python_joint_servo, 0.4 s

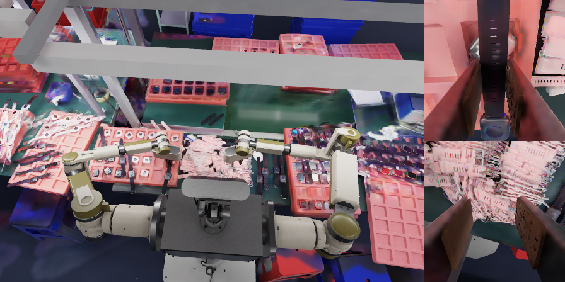R joints -16 73 -101 -106 -87 -115, 392 -100 165, 0 3 -100, 34 -94 -3, 38. L joints 26 51 -106 -66 80 -65, 406 262 86, 0 0 -100, -7 -100 0, 19. Camera -128 2 1357, 47 2 -88, 7 -100 1
right.servo_j([-0.283, 1.275, -1.760, -1.848, -1.512, -2.014])
right.gripper.move(0.038)
left.servo_j([0.451, 0.897, -1.849, -1.153, 1.404, -1.138])
left.gripper.move(0.019)

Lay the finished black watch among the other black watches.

right.servo_j([-0.211, 1.427, -1.717, -1.806, -1.552, -2.009])
left.gripper.move(0.013)
